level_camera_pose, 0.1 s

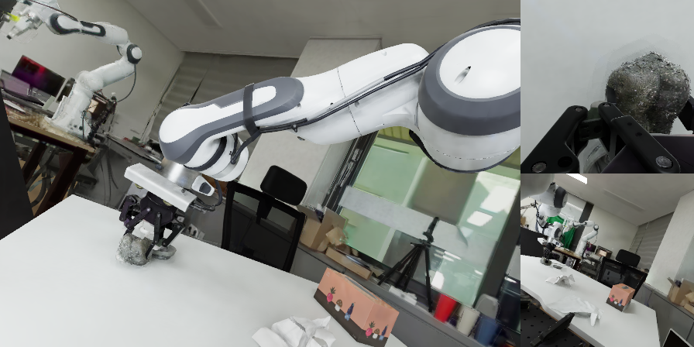R -193 226 577, -6 100 6, -100 -6 0, 58. Camera 261, -3 -7 100, 90 -44 0
R452557394494600506400494500058

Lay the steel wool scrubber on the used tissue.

R457538394493600505400493505018
